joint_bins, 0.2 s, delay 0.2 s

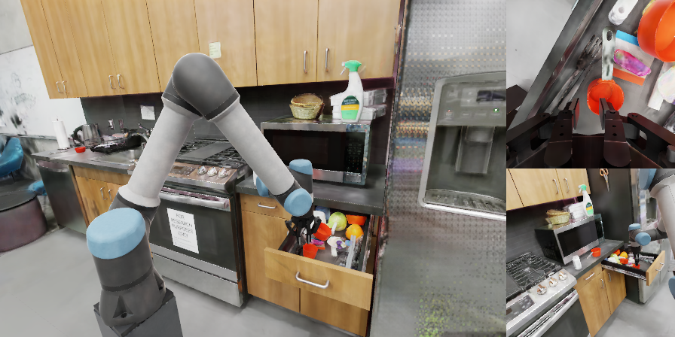R joints -216 -57 114 -148 -90 -76, 527 -218 -58, 2 -3 -100, 65 -76 4, 25. Camera -204 -552 483, 76 57 -31, 59 -81 -6

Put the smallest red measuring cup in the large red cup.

128 131 128 126 128 128 75
